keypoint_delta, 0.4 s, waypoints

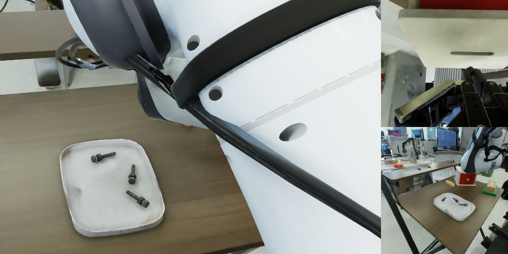R 225 544 879, 36 58 72, -90 1 44, 11. Camera 690, 9 63 77, 99 -15 0

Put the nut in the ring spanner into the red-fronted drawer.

R498505500489498507509498498
